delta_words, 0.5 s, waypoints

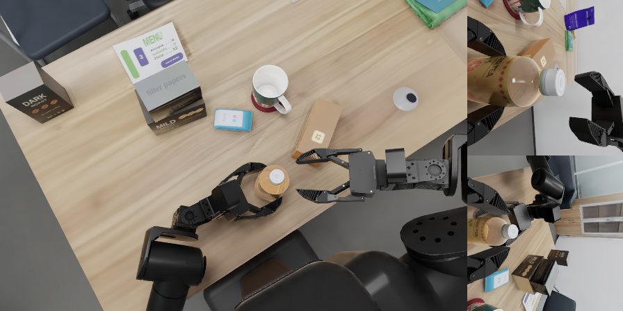R 135 670 109, -94 35 3, 4 0 100, 55. L 96 795 114, 85 35 39, 41 0 -91, 78. Camera 874, 0 97 22, 100 0 0

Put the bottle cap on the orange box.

R left 42 down 13 away 2 tipleft 1 open 1 L right 0 tipaway 0 close 41
